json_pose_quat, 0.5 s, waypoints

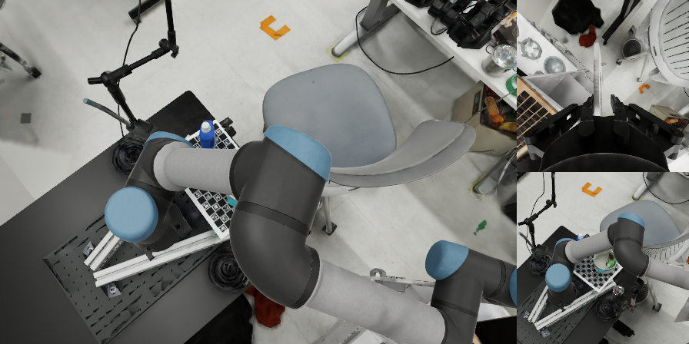R 507 -583 240, 0 1 -100, 71 71 0, 32. Camera 157 -263 1160, 16 21 -97, 79 -61 0
{"arm": {"position": [0.507, -0.583, 0.240], "rotation": [0.004, -0.383, -0.924, -0.002], "gripper": 0.032}}

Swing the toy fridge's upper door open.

{"arm": {"position": [0.535, -0.567, 0.244], "rotation": [0.000, -0.478, -0.878, -0.002]}}
